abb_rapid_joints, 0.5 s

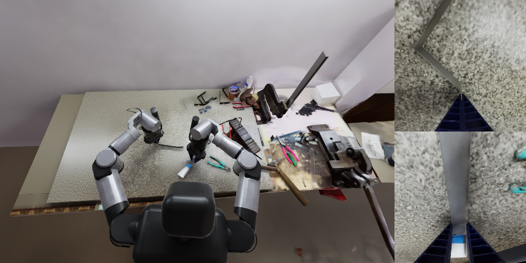R joints -96 -34 69 -66 -107 91 -2, 379 -15 27, -20 14 -97, -55 -84 -1, 22. L joints -90 54 -71 -65 91 87 14, 493 228 22, 8 6 -100, 67 -74 1, 2. Camera 18 -48 1046, 48 2 -87, 5 -100 1
T_ROB_R: MoveAbsJ [-95.8,-34.3,69.0,-66.5,-106.6,90.9,-2.3], vmax, fine, tool0;
T_ROB_R: g_MoveTo 22.4;
T_ROB_L: MoveAbsJ [-90.1,54.1,-71.4,-65.1,91.1,87.3,14.2], vmax, fine, tool0;
T_ROB_L: g_MoveTo 2.5;

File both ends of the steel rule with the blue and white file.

T_ROB_R: MoveAbsJ [-94.6,-33.9,69.8,-66.2,-105.7,89.7,-2.8], vmax, fine, tool0;
T_ROB_R: g_MoveTo 0.0;
T_ROB_L: MoveAbsJ [-89.5,54.0,-71.6,-65.3,90.8,86.7,14.0], vmax, fine, tool0;
T_ROB_L: g_MoveTo 0.0;
